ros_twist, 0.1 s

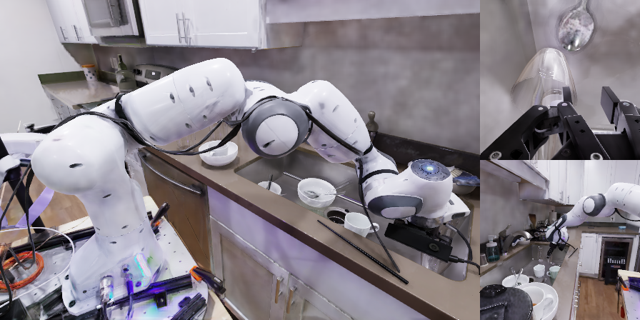R 716 -414 -98, 40 -7 -91, -9 99 -12, 36. Camera -25 -493 480, 53 71 -47, 80 -60 -1

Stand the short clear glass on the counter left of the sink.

twist: {linear: {x: 0.011, y: -0.004, z: -0.027}, angular: {x: 0.00, y: 0.00, z: 0.00}}
gripper: {position: 0.036}
